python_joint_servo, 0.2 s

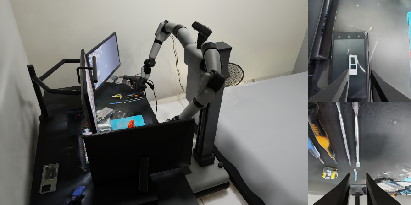R joints -57 82 -93 -118 -91 -7 -26, 333 -285 66, 50 0 -87, 0 100 0, 21. L joints -67 59 -105 -85 99 -9 12, 446 340 67, 67 -1 -74, -1 -100 -1, 29. Camera 765 1258 1070, -29 -77 -56, -94 35 0
right.servo_j([-0.994, 1.436, -1.629, -2.051, -1.583, -0.119, -0.447])
right.gripper.move(0.021)
left.servo_j([-1.173, 1.032, -1.831, -1.479, 1.727, -0.149, 0.202])
left.gripper.move(0.029)

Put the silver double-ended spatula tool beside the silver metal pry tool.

finish()
